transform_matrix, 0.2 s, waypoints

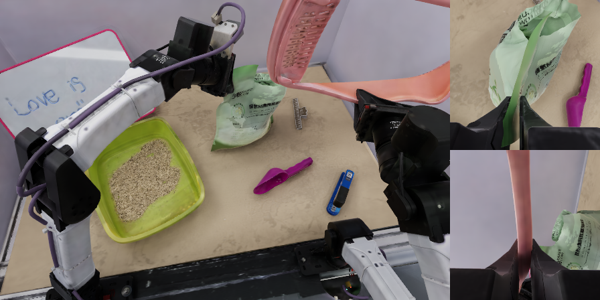R 221 -337 364, 91 -39 -13, -15 -1 -99, 9. L 394 -94 272, 54 -64 -55, -71 -69 12, 9. Camera -124 1 749, 56 -9 -82, -16 -99 0
right matrix: -0.382 -0.152 0.912 0.221 -0.921 -0.014 -0.388 -0.337 0.072 -0.988 -0.135 0.364; gripper: 0.009
left matrix: 0.457 -0.710 0.536 0.394 -0.323 -0.694 -0.644 -0.094 0.829 0.122 -0.546 0.272; gripper: 0.009

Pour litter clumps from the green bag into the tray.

right matrix: -0.382 -0.152 0.912 0.221 -0.921 -0.014 -0.388 -0.337 0.072 -0.988 -0.134 0.365; gripper: 0.000
left matrix: 0.457 -0.710 0.535 0.393 -0.321 -0.693 -0.646 -0.096 0.830 0.123 -0.545 0.271; gripper: 0.025
